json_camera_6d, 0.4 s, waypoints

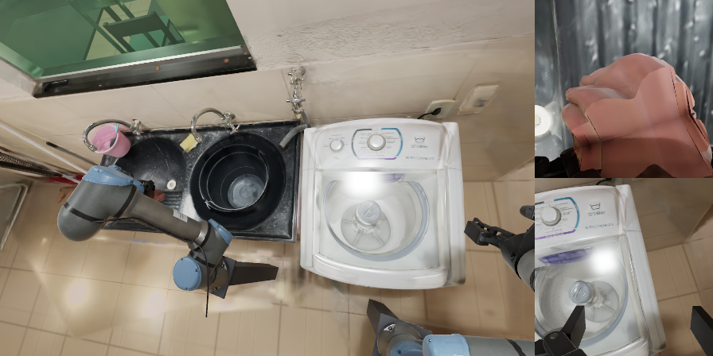R 496 106 563, 37 -20 91, 92 21 -33, 87. L -614 123 1427, 25 48 84, -13 88 -46, 72. Camera 1120, -28 -31 -91
{"right": {"position": [0.496, 0.106, 0.563], "rotation": [0.129, -0.956, -0.262, 0.920, 0.214, -0.329], "gripper": 0.087}, "left": {"position": [-0.614, 0.123, 1.427], "rotation": [0.959, -0.010, -0.282, -0.126, 0.878, -0.462], "gripper": 0.072}}

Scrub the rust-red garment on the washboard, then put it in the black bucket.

{"right": {"position": [0.496, 0.106, 0.563], "rotation": [0.128, -0.956, -0.263, 0.920, 0.214, -0.328], "gripper": 0.088}, "left": {"position": [-0.607, 0.112, 1.436], "rotation": [0.957, -0.012, -0.290, -0.129, 0.878, -0.462], "gripper": 0.033}}
